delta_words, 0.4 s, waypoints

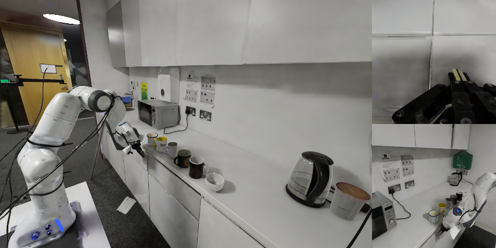R -336 660 1115, 31 92 26, -67 1 75, 1. Camera 571, 1 31 95, 100 -4 0

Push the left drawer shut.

R right 16 down 6 away 21 tipaway 1 open 1
